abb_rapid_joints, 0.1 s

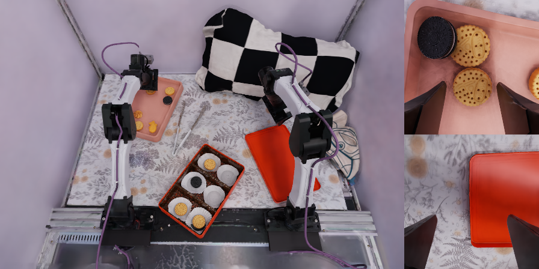R joints 11 120 106 -73 30 82, 413 -281 122, 14 -48 -87, -95 -30 1, 89. L joints 0 151 136 -34 4 3, 634 294 46, 65 -7 -76, -10 -100 0, 61. Camera -180 6 971, 50 2 -86, 1 -100 -2
T_ROB_R: MoveAbsJ [10.5,119.8,105.7,-73.1,29.7,82.1], vmax, fine, tool0;
T_ROB_R: g_MoveTo 89.2;
T_ROB_L: MoveAbsJ [-0.2,151.3,135.6,-34.5,4.1,3.0], vmax, fine, tool0;
T_ROB_L: g_MoveTo 60.7;

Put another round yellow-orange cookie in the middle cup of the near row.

T_ROB_L: MoveAbsJ [0.0,151.4,134.6,-34.9,4.6,3.5], vmax, fine, tool0;
T_ROB_L: g_MoveTo 61.5;
